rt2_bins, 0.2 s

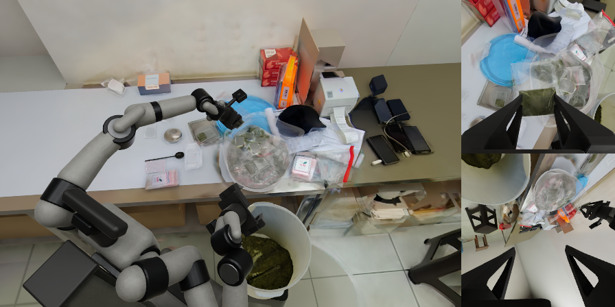R 277 -256 388, 80 -1 -61, 30 88 37, 89. L 612 -3 272, 56 -23 -80, -35 -94 2, 48. Camera -61 -409 1140, 49 32 -81, 54 -84 0

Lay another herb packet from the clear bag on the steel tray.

0 128 128 128 128 128 128 2 131 142 128 128 127 131 172
